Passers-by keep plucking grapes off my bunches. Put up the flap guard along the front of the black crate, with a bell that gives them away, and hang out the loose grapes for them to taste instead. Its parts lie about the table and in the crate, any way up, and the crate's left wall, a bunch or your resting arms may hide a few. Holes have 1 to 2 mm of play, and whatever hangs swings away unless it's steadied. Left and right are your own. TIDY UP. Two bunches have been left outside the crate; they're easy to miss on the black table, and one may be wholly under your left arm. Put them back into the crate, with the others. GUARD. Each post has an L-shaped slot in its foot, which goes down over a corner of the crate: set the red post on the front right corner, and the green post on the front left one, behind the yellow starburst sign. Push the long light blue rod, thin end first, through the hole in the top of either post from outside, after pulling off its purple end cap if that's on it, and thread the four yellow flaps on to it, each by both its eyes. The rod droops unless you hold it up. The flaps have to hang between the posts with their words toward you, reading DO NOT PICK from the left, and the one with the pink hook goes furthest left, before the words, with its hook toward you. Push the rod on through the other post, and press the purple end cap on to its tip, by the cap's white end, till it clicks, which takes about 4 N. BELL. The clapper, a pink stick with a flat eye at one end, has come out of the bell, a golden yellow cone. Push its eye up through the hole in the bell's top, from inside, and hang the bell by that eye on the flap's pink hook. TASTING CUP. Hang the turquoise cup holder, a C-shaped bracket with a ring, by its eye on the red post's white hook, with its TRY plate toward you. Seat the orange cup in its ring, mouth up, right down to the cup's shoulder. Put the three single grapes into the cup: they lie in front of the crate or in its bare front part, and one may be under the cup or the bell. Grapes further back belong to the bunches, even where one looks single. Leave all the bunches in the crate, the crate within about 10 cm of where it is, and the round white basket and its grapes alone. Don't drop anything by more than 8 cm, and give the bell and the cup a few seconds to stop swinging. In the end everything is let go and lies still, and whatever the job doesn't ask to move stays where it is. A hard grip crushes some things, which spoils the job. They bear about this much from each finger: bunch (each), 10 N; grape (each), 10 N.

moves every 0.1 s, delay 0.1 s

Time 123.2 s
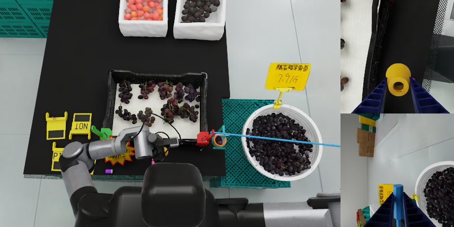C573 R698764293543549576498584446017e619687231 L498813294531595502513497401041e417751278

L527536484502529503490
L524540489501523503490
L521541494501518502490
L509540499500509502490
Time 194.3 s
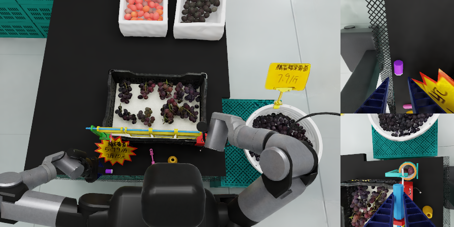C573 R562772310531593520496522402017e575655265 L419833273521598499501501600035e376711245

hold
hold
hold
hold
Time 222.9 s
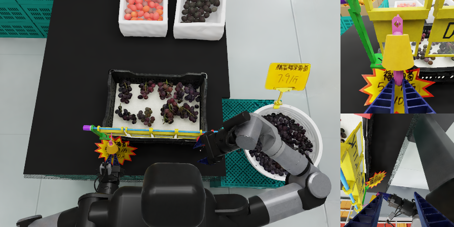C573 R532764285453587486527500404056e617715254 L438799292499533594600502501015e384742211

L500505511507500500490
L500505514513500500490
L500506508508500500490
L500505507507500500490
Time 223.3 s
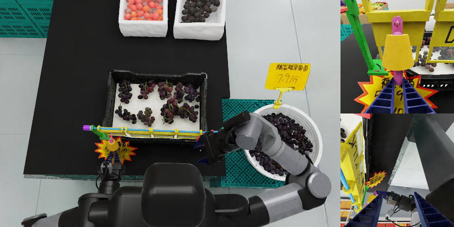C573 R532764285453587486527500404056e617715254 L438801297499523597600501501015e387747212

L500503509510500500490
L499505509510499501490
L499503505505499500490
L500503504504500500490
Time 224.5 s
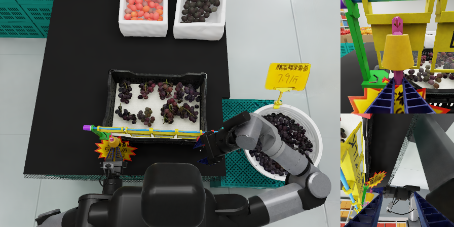C573 R532764285453587486527500404056e617715254 L439803304499499600600500501015e395757215

hold
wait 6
L500501502
L500503504
L500505506
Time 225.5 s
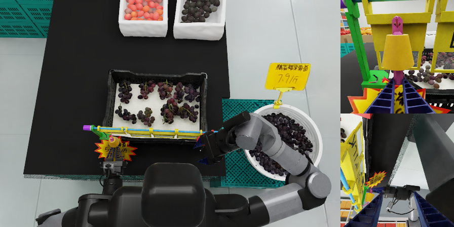C573 R532764285453587486527500404056e617715254 L439803304498499600600500502015e395758215

L500505506
L500503504500500500518
L500502502500500500518
L500501501500500500514
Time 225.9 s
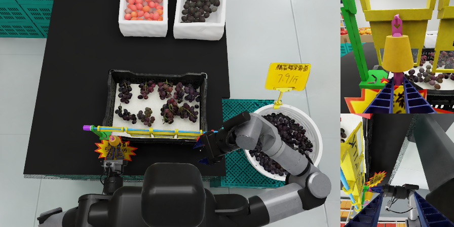C573 R532764285453587486527500404056e617715254 L439805306498499600600500502024e396759216

hold
hold
hold
hold
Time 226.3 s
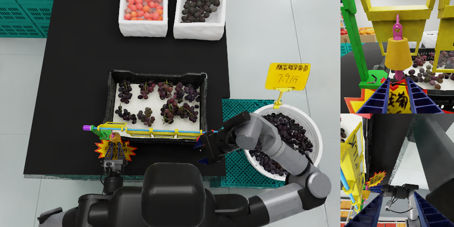C573 R532764285453587486527500404056e617715254 L439805306498499600600500502032e396759216

L500504487
L500506476
L500509473
L500505485
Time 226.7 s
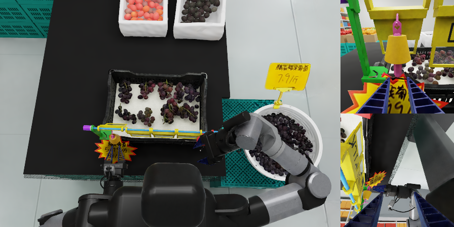C573 R532764285453587486527500404056e617715254 L439806299499498600600500501032e396759213

L499504487
L499503486
L500505486
L500504489
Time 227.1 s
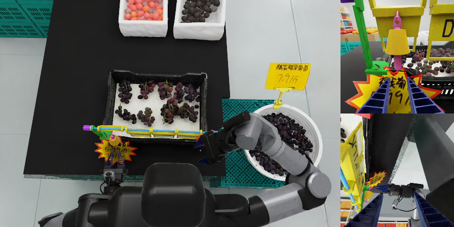C573 R532764285453587486527500404056e617715254 L439807295499498600600500501032e397759211

L500503490
L500502491
L500502492
L499502493
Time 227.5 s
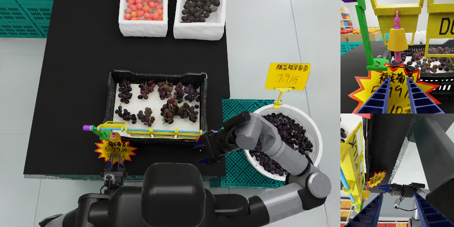C573 R532764285453587486527500404056e617715254 L439808292499498600600500501032e398759210

L499503493
L500502494
L500501496
L499501497
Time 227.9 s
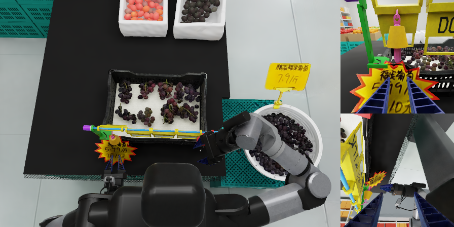C573 R532764285453587486527500404056e617715254 L439809290499498600600500501032e398759209

L499501498
hold
hold
hold
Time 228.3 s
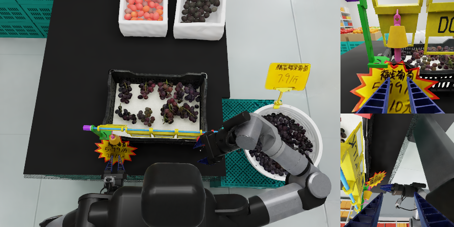C573 R532764285453587486527500404056e617715254 L439809290499498600600500501032e398759209

hold
hold
hold
hold
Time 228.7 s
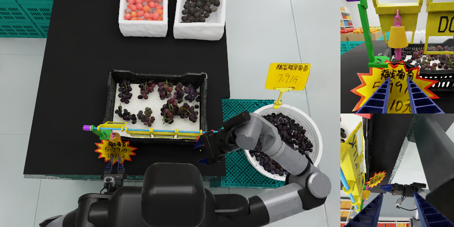C573 R532764285453587486527500404056e617715254 L439809290498499600600500502032e398759209

hold
hold
hold
hold
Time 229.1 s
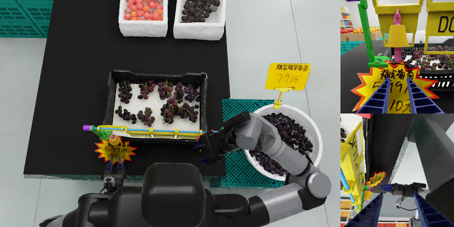C573 R532764285453587486527500404056e617715254 L439809290498499600600500502032e398759209

hold
hold
hold
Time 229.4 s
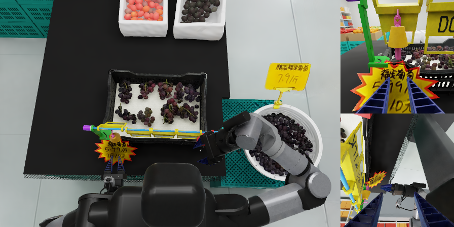C573 R532764285453587486527500404056e617715254 L439809290498499600600500502032e398759209

hold
hold
hold
hold
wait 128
done
